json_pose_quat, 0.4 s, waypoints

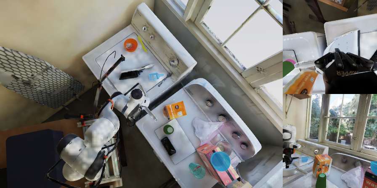R 324 299 80, -3 -4 -100, -30 95 -2, 2. Camera 320 123 1345, 4 19 -98, 98 -20 1
{"arm": {"position": [0.324, 0.299, 0.080], "rotation": [0.018, 0.151, -0.988, 0.015], "gripper": 0.002}}

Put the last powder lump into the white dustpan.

{"arm": {"position": [0.334, 0.315, 0.085], "rotation": [0.004, 0.143, -0.990, 0.000], "gripper": 0.000}}
